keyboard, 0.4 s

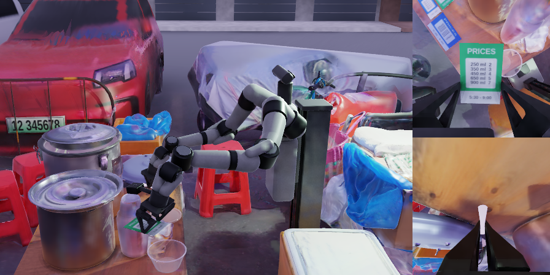R -271 957 1949, -26 94 24, -65 1 -76, 8. L -173 745 1244, -28 95 15, 46 0 89, 79. Base. Camera 999, 0 34 94, 100 0 0

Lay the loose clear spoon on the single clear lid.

R> d36 r19 s75 q15 x8 L> x7
